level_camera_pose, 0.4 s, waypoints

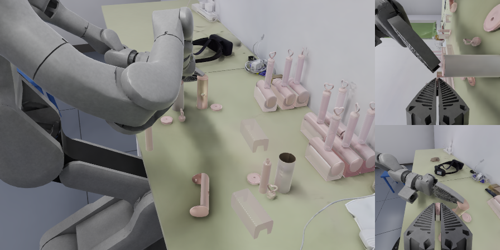R -32 554 1076, -3 70 72, 100 0 4, 15. L 44 565 1110, 89 0 -45, 0 100 0, 2. Camera 677, 0 57 82, 100 0 0
R492638519497570572600500504015 L511641527589500455500600500002

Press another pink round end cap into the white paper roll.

R492638520497569572600500504017 L511641527590501455499600500000
